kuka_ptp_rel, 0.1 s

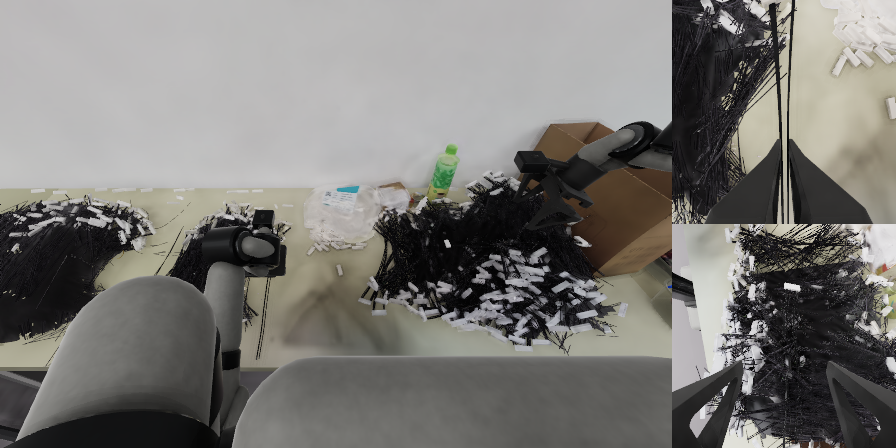R joints -49 80 -49 -99 19 7 -69, 476 -334 236, 5 37 -93, 99 -13 0, 79. L joints 19 14 6 -139 29 89 19, 447 219 85, 47 1 -88, 0 -100 -1, 8. Torso joints 645. Base. Camera 64 62 627, 69 0 -72, 0 -100 0

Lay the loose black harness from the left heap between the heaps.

R: PTP_REL {A1 0.46, A2 -0.25, A3 0.00, A4 0.26, A5 -0.17, A6 -0.12, A7 0.20}
R: GRIP(80.0)
L: PTP_REL {A1 0.86, A2 -2.88, A3 -2.15, A4 1.88, A5 -4.01, A6 0.00, A7 0.00}
L: GRIP(1.3)
SET_torso({t1 3.7})
